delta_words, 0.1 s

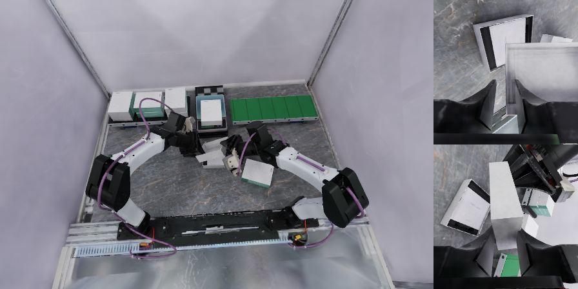R 16 803 449, -86 49 13, -37 -79 49, 32. L -85 860 453, 55 79 25, 83 -56 -5, 29. Camera 968, -1 87 50, 100 2 0

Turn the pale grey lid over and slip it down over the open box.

R near 1 tipaway 0 close 32 L left 40 up 26 near 5 tipaway 3 cw 4 open 1
